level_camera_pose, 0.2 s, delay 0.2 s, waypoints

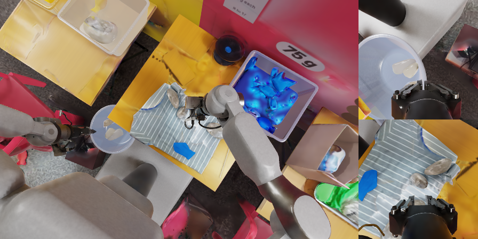R 58 906 94, -22 98 0, 1 0 100, 28. L -427 1054 8, 26 96 3, -96 26 -13, 4. Camera 972, 0 100 6, 100 0 0
R515727274478598500501500600028 L393764252526596503404526487004

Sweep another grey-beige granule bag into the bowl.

R514733274479598500501500600027 L393764252526596503404527487000
